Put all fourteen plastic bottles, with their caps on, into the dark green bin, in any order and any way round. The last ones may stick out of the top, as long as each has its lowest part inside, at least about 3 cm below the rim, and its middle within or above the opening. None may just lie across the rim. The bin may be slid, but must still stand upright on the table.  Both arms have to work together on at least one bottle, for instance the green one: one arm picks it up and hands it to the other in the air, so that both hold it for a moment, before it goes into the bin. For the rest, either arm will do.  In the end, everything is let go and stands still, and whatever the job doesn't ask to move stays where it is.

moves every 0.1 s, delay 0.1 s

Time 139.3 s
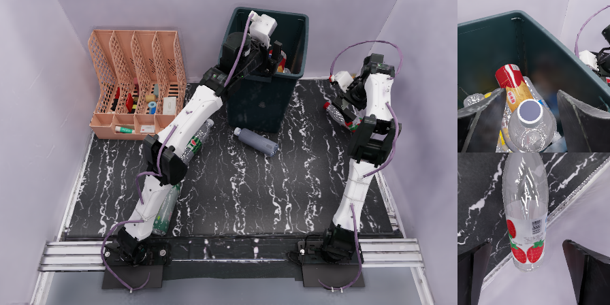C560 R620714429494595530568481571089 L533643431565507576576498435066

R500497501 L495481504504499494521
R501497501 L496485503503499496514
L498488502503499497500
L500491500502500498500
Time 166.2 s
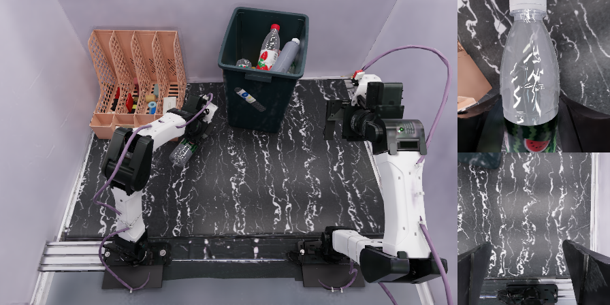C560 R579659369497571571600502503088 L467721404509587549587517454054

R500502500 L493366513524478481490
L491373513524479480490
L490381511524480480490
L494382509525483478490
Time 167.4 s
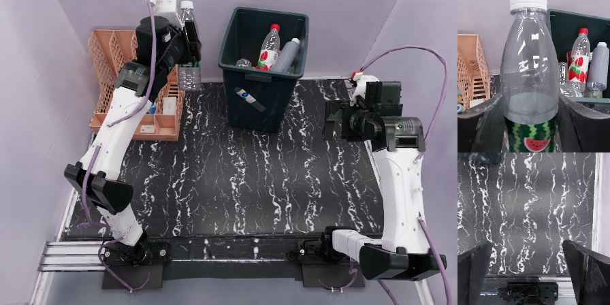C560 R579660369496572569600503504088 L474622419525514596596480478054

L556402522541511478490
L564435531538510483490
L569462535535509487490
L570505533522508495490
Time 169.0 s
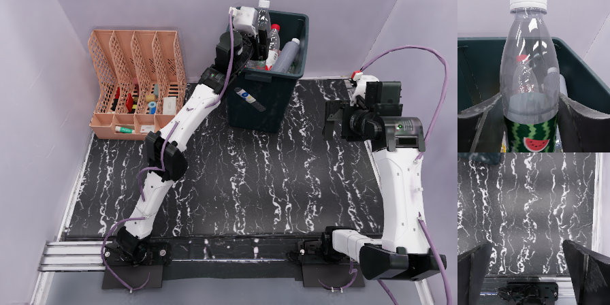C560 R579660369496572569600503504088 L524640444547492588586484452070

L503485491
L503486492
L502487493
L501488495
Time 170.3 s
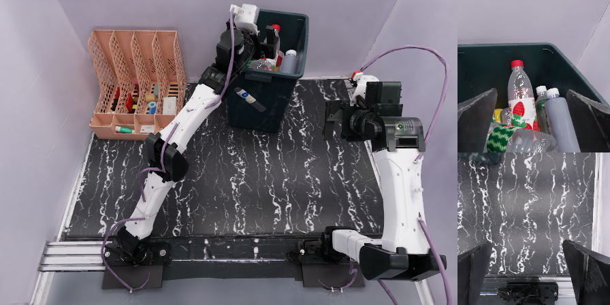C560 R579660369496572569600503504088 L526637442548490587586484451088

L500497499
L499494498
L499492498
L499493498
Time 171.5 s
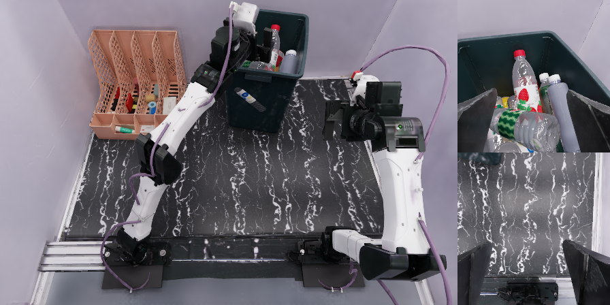C560 R579660369496572569600503504088 L520634434551500586586492449088

L411530447473499522500
L412543447470497520500
L418558446468495518500
L421565445467494516500
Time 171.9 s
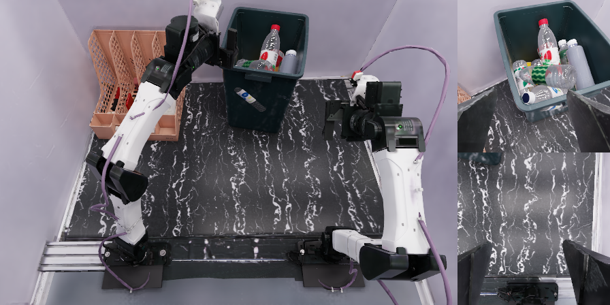C560 R579660369496572569600502504088 L492629417546522586588497453088

L421565443468492514500
L419559441470490512500
L419553439473487510500
L420550437474486508500
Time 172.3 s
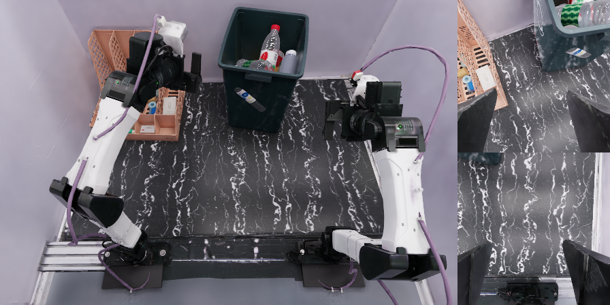C560 R579660369496572569600502504088 L466640399533546582594496465088

L422550436476483507500
L422550436476481507500
L430549441479480506500
L437545446481480506500
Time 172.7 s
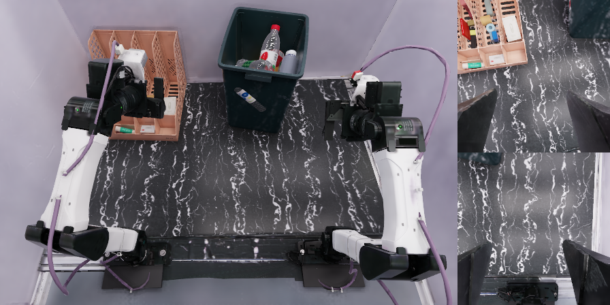C560 R579660369496572569600502504088 L441648379515560579599496485088

L455538461484485505500
L468530474487489504500
L483523489489494503500
L490522497489497503500
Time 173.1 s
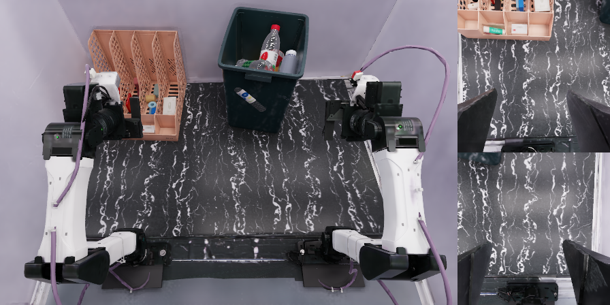C560 R579660369496572569600502504088 L427654366500565576600498502088

L494520500490499502500
L495519501490500502500
L496519501491500502500
L496518501491500502500
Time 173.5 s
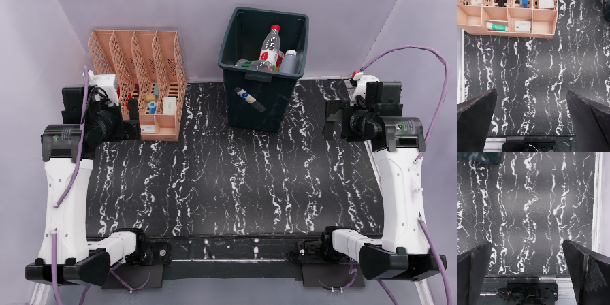C560 R579660369496572569600502504088 L427654366499566575600498503088

L497517502491500501500
L497513502493500501500
L498507501496500501500
hold
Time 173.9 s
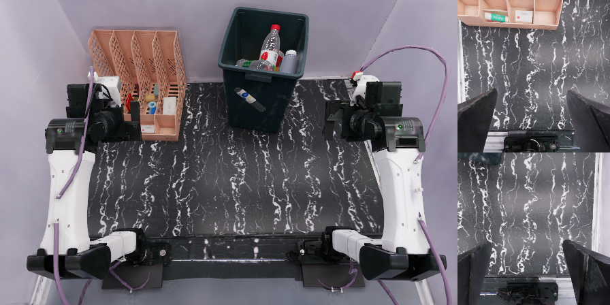C560 R579660369496572569600502504088 L426659366498572570600500503088

L500497499
L501497499
L501497499
L501497500
L501497500
L501497500
L501497500
L501497500
L501498500
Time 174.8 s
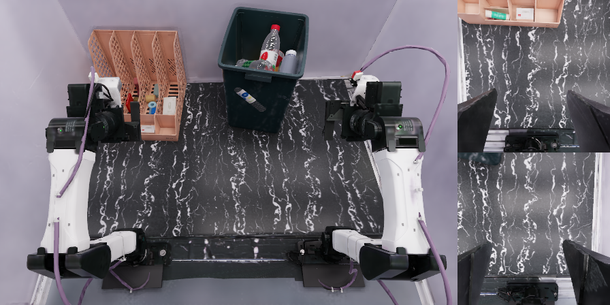C560 R579660369496572569600502504088 L426659366498572569600500503088

hold
hold
hold
hold
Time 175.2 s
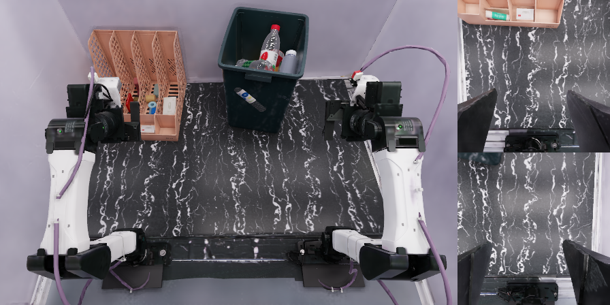C560 R579660369496572569600502504088 L426659366498572570600500503088

hold
hold
hold
hold
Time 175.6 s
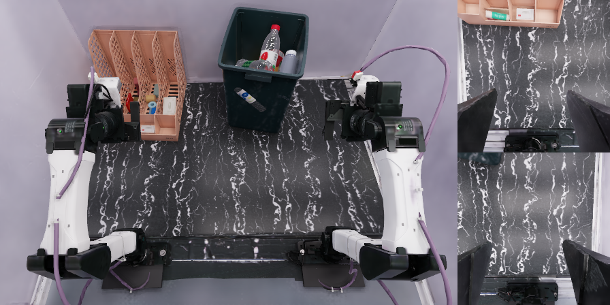C560 R579660369496572569600502504088 L426659366498572570600500503088

hold
hold
hold
hold
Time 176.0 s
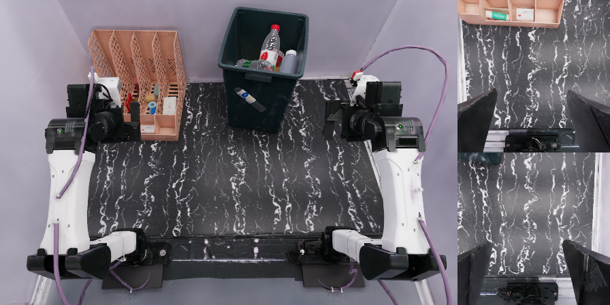C560 R579660369496572569600502504088 L426659366498572570600500503088

done
